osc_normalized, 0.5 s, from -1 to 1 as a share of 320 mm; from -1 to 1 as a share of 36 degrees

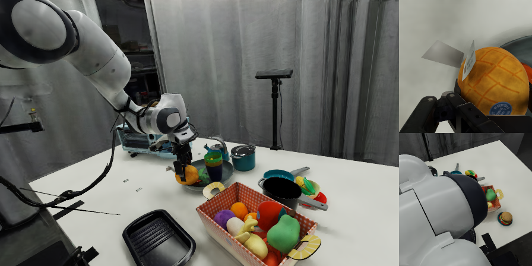R 636 107 63, 0 0 -100, 89 46 0, 72. Camera 175 -469 486, 67 67 -32, 66 -74 -15

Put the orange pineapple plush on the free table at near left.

[0.001, 0.001, 0.000, 0.000, 0.000, 0.000, 0.27]
